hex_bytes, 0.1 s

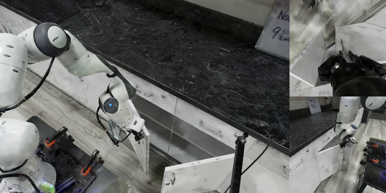R -23 1034 586, 34 93 13, -28 -3 96, 34. Camera 790, 0 77 63, 100 0 0

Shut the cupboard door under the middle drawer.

76B8158477C67C97869CF
